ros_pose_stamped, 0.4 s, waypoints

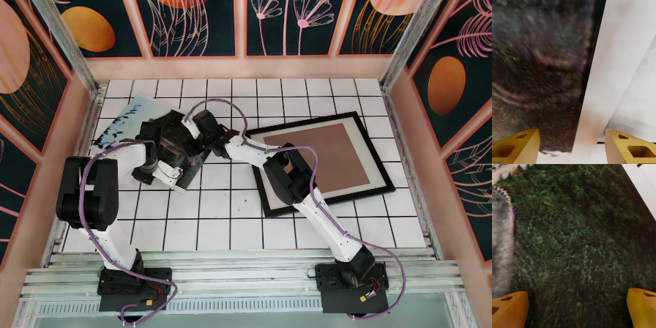R 479 175 14, 51 57 -65, 75 -67 0, 67. L 351 309 17, 27 22 -94, -91 38 -17, 42. Camera -165 1 948, 50 -1 -87, -2 -100 0
right_pose: {position: {x: 0.4792, y: 0.1752, z: 0.0143}, orientation: {x: -0.828, y: -0.372, z: -0.384, w: 0.171}}
right_gripper: {position: 0.0671}
left_pose: {position: {x: 0.3506, y: 0.3086, z: 0.0169}, orientation: {x: -0.554, y: 0.813, z: 0.016, w: 0.178}}
left_gripper: {position: 0.0420}

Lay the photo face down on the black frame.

right_pose: {position: {x: 0.4673, y: 0.1683, z: -0.0122}, orientation: {x: -0.843, y: -0.380, z: -0.347, w: 0.159}}
right_gripper: {position: 0.0675}
left_pose: {position: {x: 0.3677, y: 0.2970, z: 0.0428}, orientation: {x: -0.542, y: 0.795, z: -0.152, w: 0.227}}
left_gripper: {position: 0.0416}
